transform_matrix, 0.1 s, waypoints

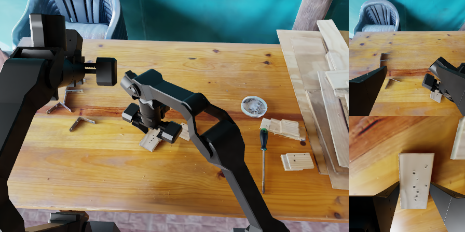R 343 81 14, 0 0 -100, -46 -89 0, 46. L 357 233 286, 76 1 -64, 0 -100 -1, 86. Camera -115 -11 739, 60 3 -80, 5 -100 0
right matrix: 0.890 -0.456 0.001 0.343 -0.456 -0.890 -0.002 0.081 0.001 0.001 -1.000 0.014; gripper: 0.046
left matrix: 0.645 0.002 0.765 0.357 -0.008 -1.000 0.009 0.233 0.765 -0.012 -0.644 0.286; gripper: 0.086

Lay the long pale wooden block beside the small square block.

right matrix: 0.891 -0.453 -0.001 0.343 -0.453 -0.891 -0.003 0.081 0.000 0.004 -1.000 0.014; gripper: 0.069
left matrix: 0.644 0.002 0.765 0.357 -0.008 -1.000 0.009 0.233 0.765 -0.012 -0.644 0.286
